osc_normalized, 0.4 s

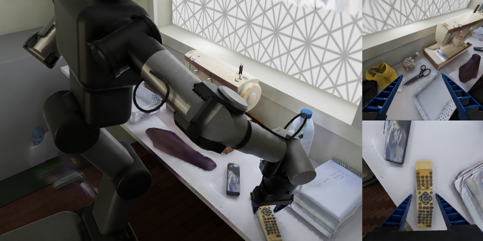R 299 -468 26, 2 23 -97, 93 -36 -6, 63. L 247 402 262, 74 -34 -57, -41 -91 2, 101. Camera -269 -942 863, 40 71 -58, 87 -49 0

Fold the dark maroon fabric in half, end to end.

[-0.015, 0.103, 0.269, -0.033, -0.038, 0.364, -0.10, -0.008, -0.032, -0.020, -0.001, 0.010, -0.033, -0.87]
